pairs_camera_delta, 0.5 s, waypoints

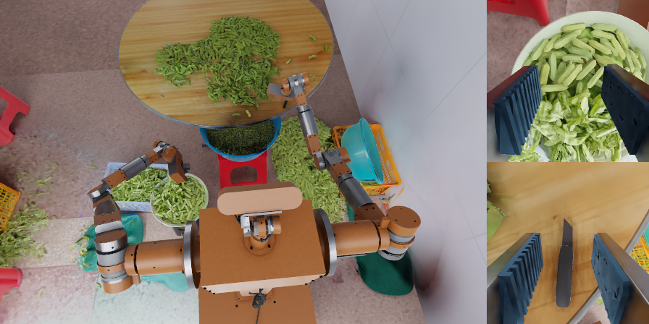R 203 -299 1357, 16 -6 99, 96 24 -15, 33. L -296 70 1481, 22 49 84, 23 81 -54, 40. Camera 1105, -2 -46 -89

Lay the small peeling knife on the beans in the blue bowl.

R: position x=-3 y=+8 z=+13 rotation rx=-0.1 ry=-0.1 rz=-0.2 grip=-2 | L: position x=+2 y=-3 z=+1 rotation rx=-0.6 ry=+0.2 rz=-0.4 grip=+1
